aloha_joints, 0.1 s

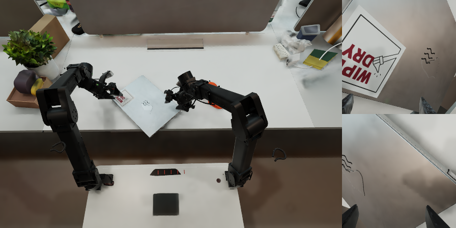R joints 29 107 75 -30 -19 50, 357 -36 72, 18 51 -84, -22 -81 -54, 62. L joints 6 119 93 -62 39 16, 409 242 81, 7 -63 -77, -18 -77 61, 62. Camera -122 -23 871, 47 -1 -88, -2 -100 0
[0.111, 2.074, 1.619, -1.079, 0.681, 0.280, 0.71, 0.513, 1.874, 1.301, -0.515, -0.335, 0.873, 0.71]

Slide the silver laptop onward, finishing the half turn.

[0.127, 2.328, 1.952, -1.200, 0.774, 0.588, 0.70, 0.708, 1.698, 1.029, -0.285, -0.049, 1.376, 0.70]
